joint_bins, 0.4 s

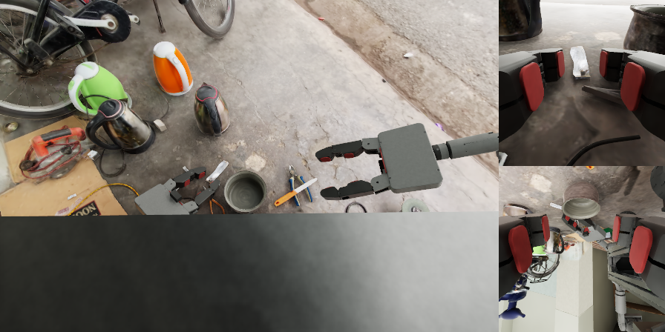R joints 146 -30 -13 66 -17 62 50, 423 -243 253, 0 85 -53, -100 1 1, 106. L joints -91 -92 100 -6 35 -63 -3, 504 162 26, 67 -66 -34, -71 -70 -4, 69. Torso joints 42. Base. Camera 139 1 958, 41 -1 -91, -1 -100 0

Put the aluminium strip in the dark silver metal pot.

130 130 128 131 126 128 130 255 129 129 141 127 114 126 130 150 124 128 128 128
